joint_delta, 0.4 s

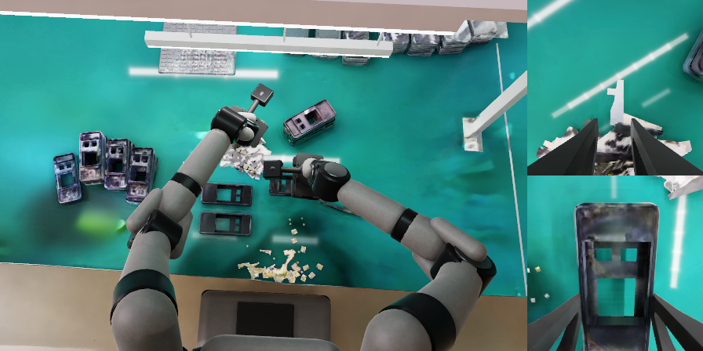R joints -39 37 -63 -105 -10 50 -56, 417 -54 48, 0 20 -98, 100 0 0, 54. L joints -31 8 -32 -69 23 60 -6, 569 74 34, 36 -20 -91, -50 -87 -1, 26. Camera 76 19 1169, 31 1 -95, 7 -100 1

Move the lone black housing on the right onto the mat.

R509486491499495511508493 L498486507521491486495501
